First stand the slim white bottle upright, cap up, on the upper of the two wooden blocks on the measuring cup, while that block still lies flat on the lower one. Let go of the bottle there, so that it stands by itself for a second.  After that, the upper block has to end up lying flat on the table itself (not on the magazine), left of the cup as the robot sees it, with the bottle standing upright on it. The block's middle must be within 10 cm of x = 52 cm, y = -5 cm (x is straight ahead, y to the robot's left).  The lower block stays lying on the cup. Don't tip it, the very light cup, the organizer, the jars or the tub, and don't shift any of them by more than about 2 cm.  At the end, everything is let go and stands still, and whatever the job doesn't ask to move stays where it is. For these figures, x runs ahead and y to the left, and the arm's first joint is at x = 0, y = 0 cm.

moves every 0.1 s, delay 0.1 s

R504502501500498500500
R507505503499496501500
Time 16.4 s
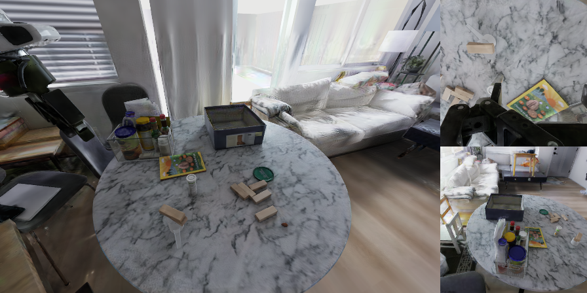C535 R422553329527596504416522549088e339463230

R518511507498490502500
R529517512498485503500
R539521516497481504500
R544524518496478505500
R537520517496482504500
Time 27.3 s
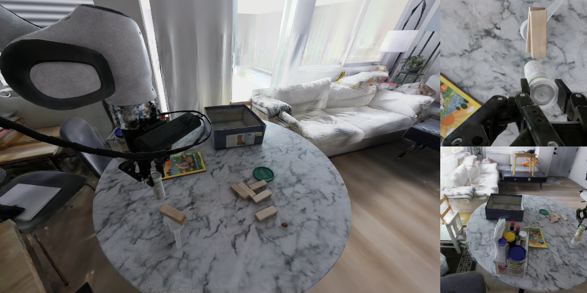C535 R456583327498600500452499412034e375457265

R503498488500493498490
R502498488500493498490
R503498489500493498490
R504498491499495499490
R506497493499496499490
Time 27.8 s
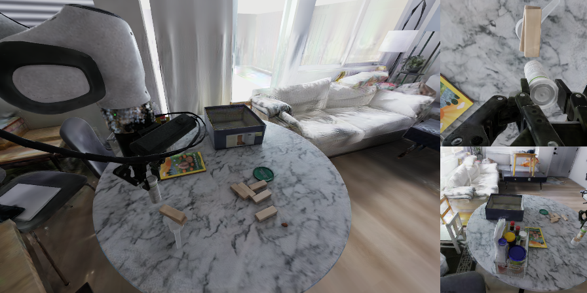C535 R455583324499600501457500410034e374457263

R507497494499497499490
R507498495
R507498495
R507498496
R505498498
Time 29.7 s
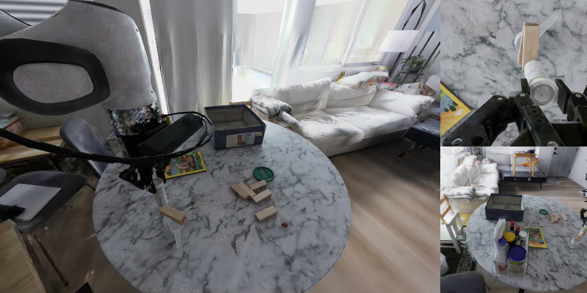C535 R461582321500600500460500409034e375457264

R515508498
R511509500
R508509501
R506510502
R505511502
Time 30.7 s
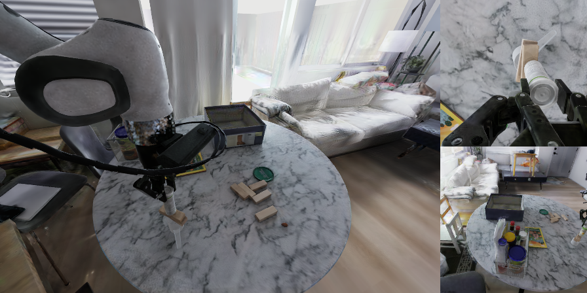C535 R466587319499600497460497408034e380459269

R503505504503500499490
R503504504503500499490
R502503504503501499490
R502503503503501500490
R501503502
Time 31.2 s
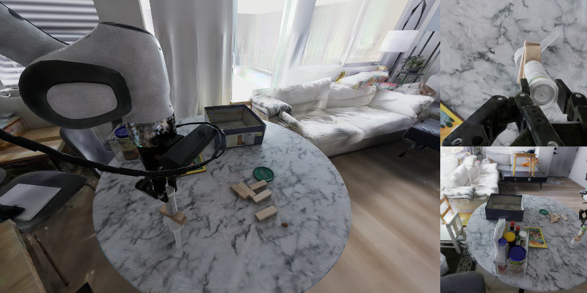C535 R467588319500600499460499408034e381459269

R500503501
R500502500
hold
hold
hold
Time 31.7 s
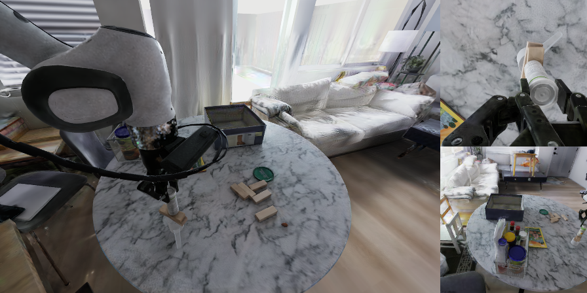C535 R467589319500600500460500408034e381459270

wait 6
R499499501500500500524
R499499501500500500524
R499499501500500500524
R499499500500500500516
R499499500500500500507
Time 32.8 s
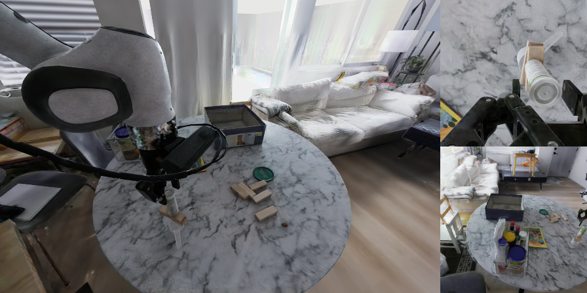C535 R467589320499600500460500408055e381459270

hold
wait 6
R498503500499500498500
R496505501498500495500
R491512502495500489500
R486518503492501484500
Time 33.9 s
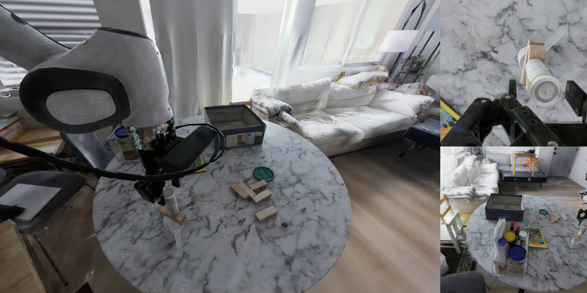C535 R467589320502600500460500408059e381459270

R480523506491501479500
R475525509490501477500
R480518508494501483500
R484517507495501485500
R492515504495501484500
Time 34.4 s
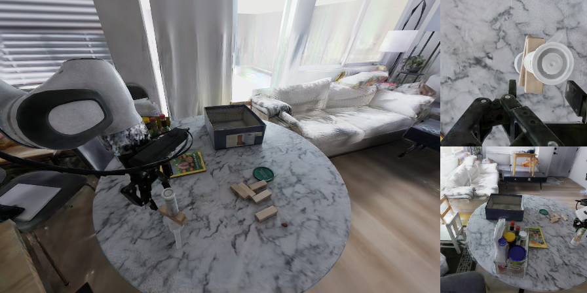C535 R459598322527596487461499408059e379459271

R497512503496501487500
R499515503498501491500
R503517503499501495500
R506517503499501497500
R507516502
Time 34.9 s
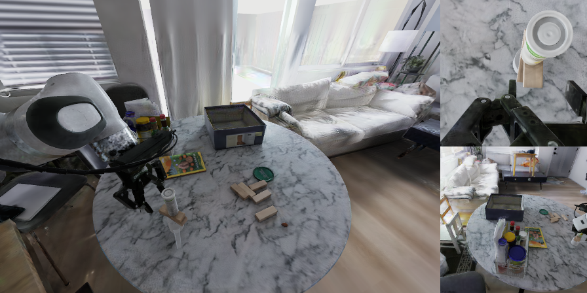C535 R457601322537592484460500408059e379459272

R509515502
R511513502
R514513502
R516513501
R516511501
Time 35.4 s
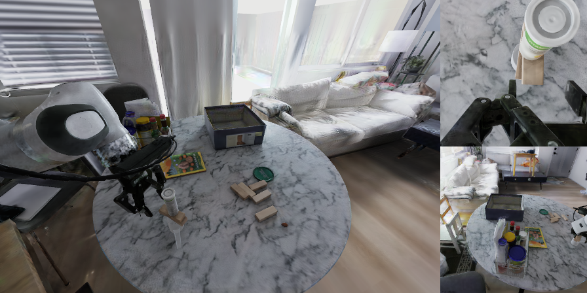C535 R456606321536592484460500408059e381460275

R515508502
R514506502
R514504502
R513504502
R513504502
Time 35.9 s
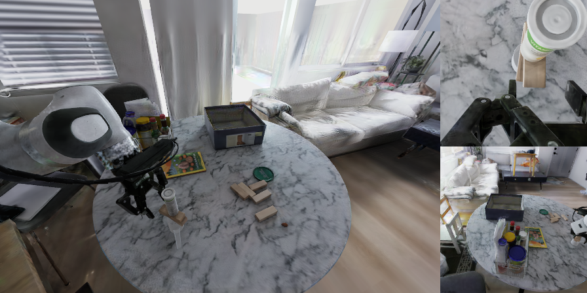C535 R457607321537592484460500408059e383461276

R511504502
R507504502
R503502502
hold
R499499501
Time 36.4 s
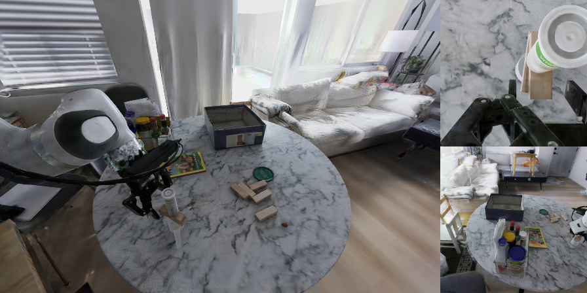C535 R460608322538591483460500409059e385462278

R498498500
R498498500
R499498499
R499498499
R499498498
R499498499
R499498499
R499498499
R499498499500500499460
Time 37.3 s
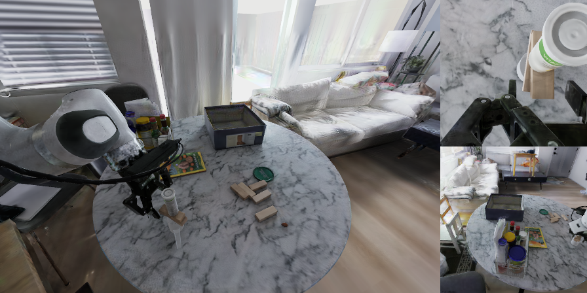C535 R460608322538591483460500408059e385462279

R499498499500500499460
R498499499500500500460
R498500498499500500460
R498500498499500500466
R498500498499500500476
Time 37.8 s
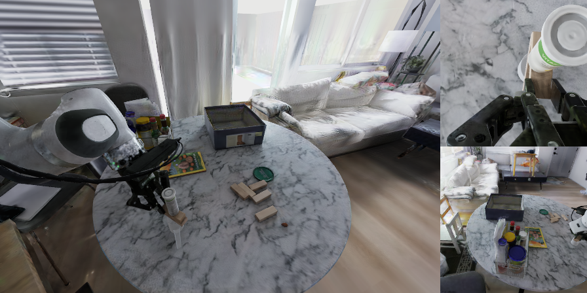C535 R460608322539591484460500408024e384462278

R498500498499500500477
R498500498499500500477
R499501498499500500477
hold
hold
hold
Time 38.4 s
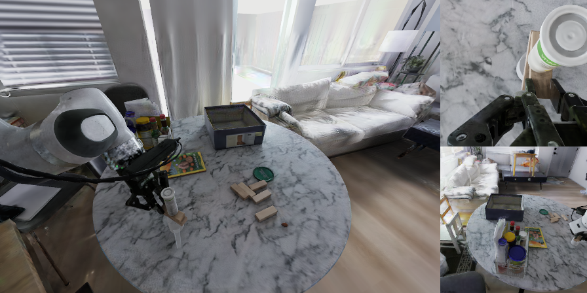C535 R460608322539591483460500408023e384462278

hold
R500497499
R500494499
R498486503
R496478508
R488479522
R480483533
R474490541
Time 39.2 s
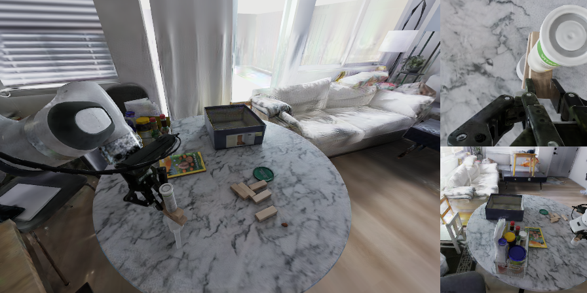C535 R457603325540590482459500409023e381461277

R473495545
R483497536
R485498537
R485500540
R489502534
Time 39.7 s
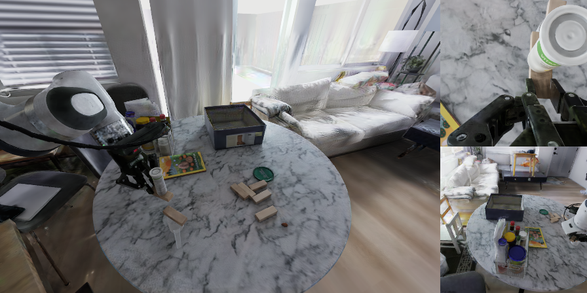C535 R448601336540590483461500408023e378460279

R487510538
R486517540
R489530536
R492538530
R497534522
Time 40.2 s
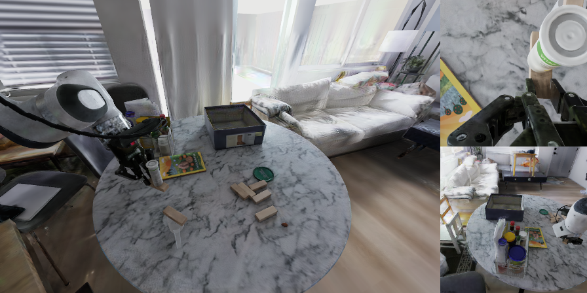C535 R442606346540590483461499408023e379463284

R502534518
R505531517
R505529516
R505523515503500501490
R505521515503500501490
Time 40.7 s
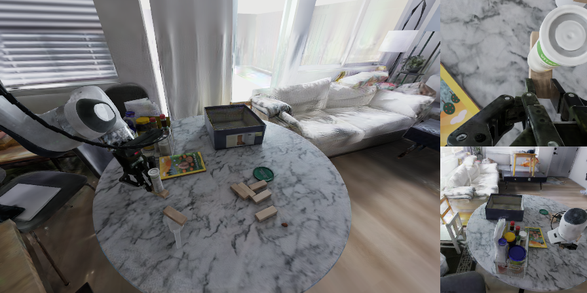C535 R441615347539590480459497409023e383467292

R506518514503499501490
R506517514503499501490
R505517513503499501490
R505517513503499500490
R505514513503499500490
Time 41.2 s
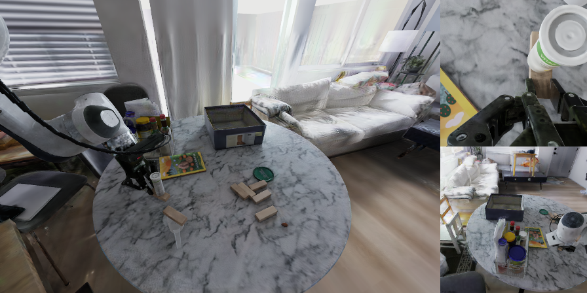C535 R441619347539590480459497409023e384469295

R505514513503499501490
R504514513503500501490
R504512514503500501490
R504510513503499501490
R504508513503499501490
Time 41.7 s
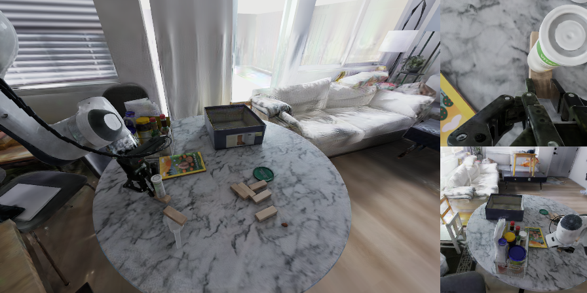C535 R441621347539590480459497409023e385470297

R504507513503499501490
R504506513503499501490
R503506512503499501490
R503506510
R502505506
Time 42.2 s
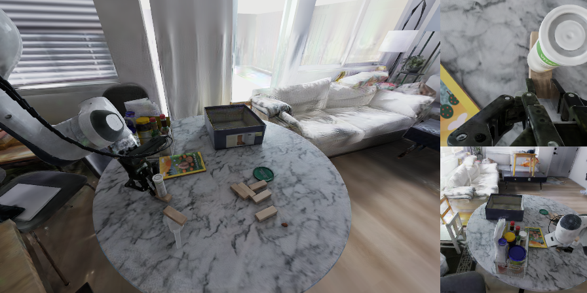C535 R442622349538591482460499409023e386471298

R502504503
R501501501
hold
hold
hold
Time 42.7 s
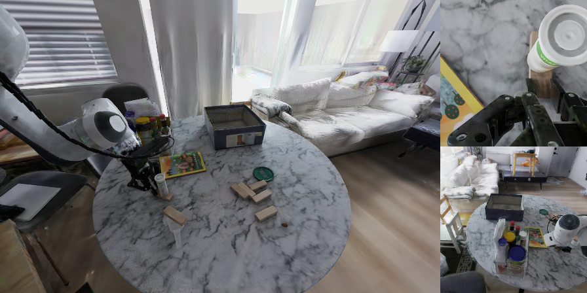C535 R442623350538591483460500408023e387472299

R499500499500500500530
R499500499500500500530
R499500499500500500530
R499500499500500500519
R499500499500500500510
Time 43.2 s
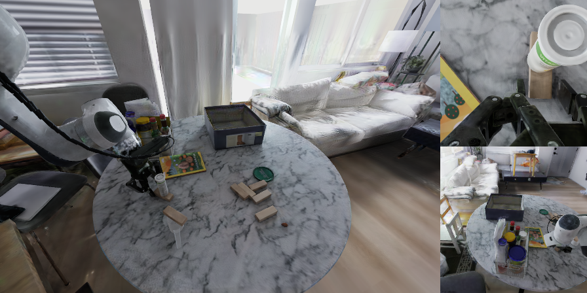C535 R442623350538591483460500408047e386472299

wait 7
R497495500
R495489502
R489475504
R483461507
R478449506
R476443504
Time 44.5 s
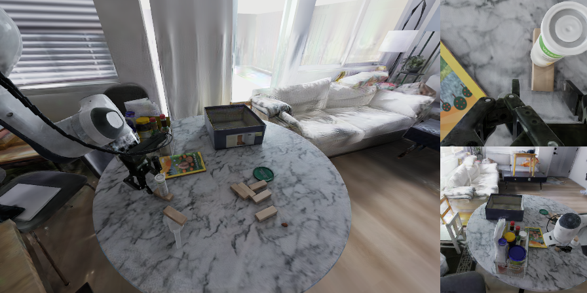C535 R440618354539591485460502408052e384470296

R478450500
R481460496
R486475493497500501500
R490486492497500501500
R492492492497500502500
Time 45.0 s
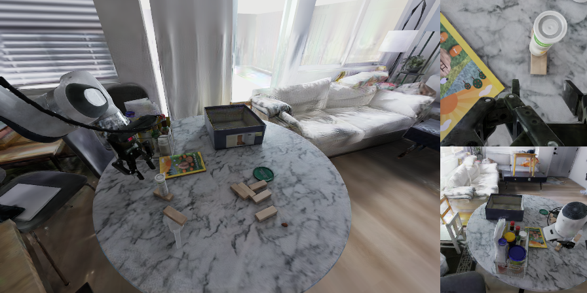C535 R436605356540591485460503408052e379464288

R493495493497500502500
R494494494497500502500
R494494495497500501500
R495494497
R496495498
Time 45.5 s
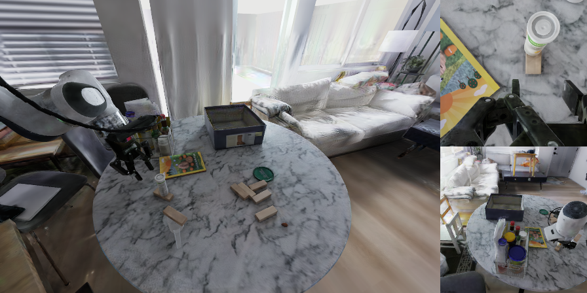C535 R435605354539591483460501409052e378463287

R497497499
hold
hold
hold
hold
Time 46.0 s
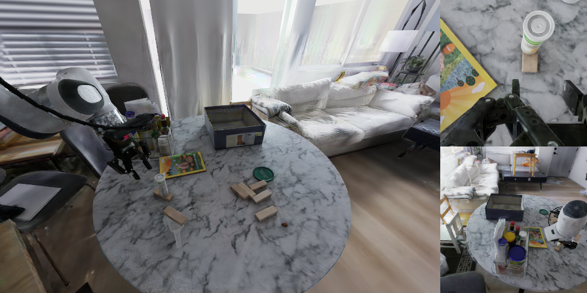C535 R434604354539591483460500408052e377463286

hold
hold
hold
hold
hold
